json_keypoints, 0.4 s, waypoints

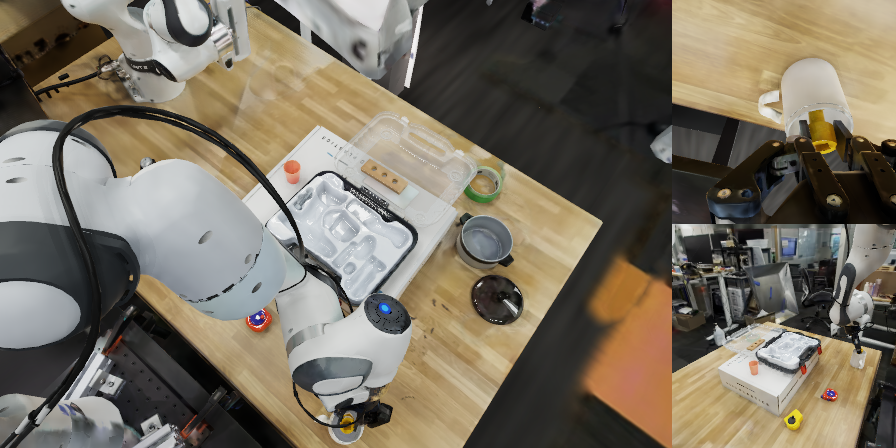R 318 -350 93, -36 -12 -93, 33 -95 0, 28. Camera 269 -351 1001, 36 28 -89, 62 -78 1
{"arm": {"points": [360.8, -335.9, 204.5, 310.3, -327.7, 93.3, 325.8, -372.8, 93.2]}}

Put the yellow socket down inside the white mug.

{"arm": {"points": [360.0, -336.9, 204.7, 307.0, -321.6, 93.6, 327.4, -380.9, 93.4]}}
